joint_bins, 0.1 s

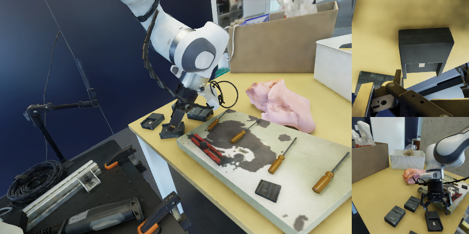R joints -32 53 40 -102 -10 117 -128, 515 130 47, -45 36 -82, -66 -75 4, 87. Camera 294 -361 377, 39 78 -49, 81 -55 -22

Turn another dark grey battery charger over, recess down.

128 128 128 128 128 128 128 255
